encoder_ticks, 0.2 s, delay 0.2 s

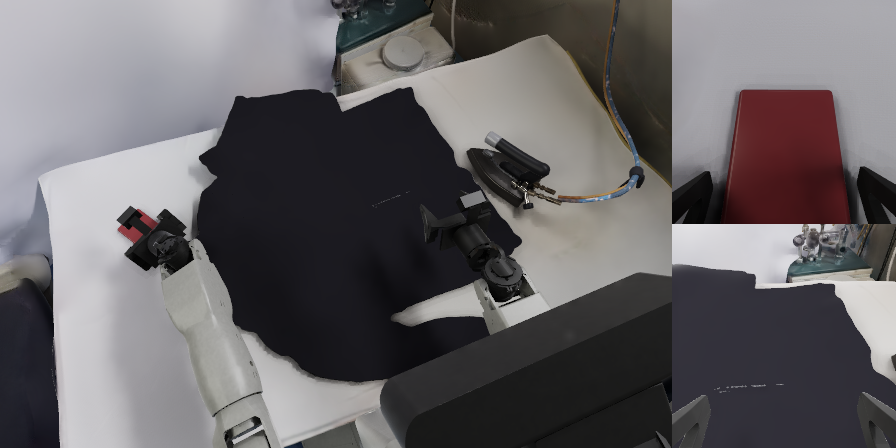R joints 31 -2 -3 127 -5 -25 0, 449 -242 162, 94 -1 -33, -1 -100 -2, 89. L joints 10 6 4 -77 24 29 -33, 681 398 14, 66 44 -60, 56 -83 0, 89. Camera 174 107 992, 35 -14 -93, -36 -93 0
2399,2020,2017,3491,1993,1758,2043,89,2158,2115,2094,1174,2323,2381,1678,89

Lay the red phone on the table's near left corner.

2399,2020,2017,3491,1993,1758,2043,89,2161,2114,2095,1187,2324,2373,1683,62
